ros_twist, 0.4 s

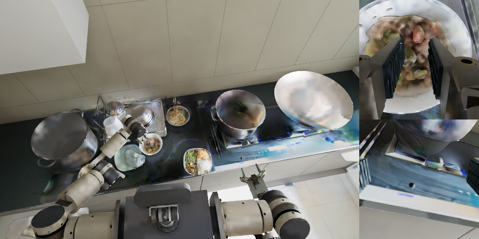R 294 -445 125, 94 2 -34, 12 -95 28, 76. L 535 146 93, 13 -14 -98, 90 -40 18, 21. Camera -105 -50 1325, 53 -2 -85, -8 -100 -2

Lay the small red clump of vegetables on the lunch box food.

right_twist: {linear: {x: 0.000, y: 0.000, z: 0.000}, angular: {x: 0.00, y: 0.00, z: 0.00}}
right_gripper: {position: 0.076}
left_twist: {linear: {x: 0.005, y: -0.007, z: -0.018}, angular: {x: 0.01, y: -0.01, z: -0.01}}
left_gripper: {position: 0.020}
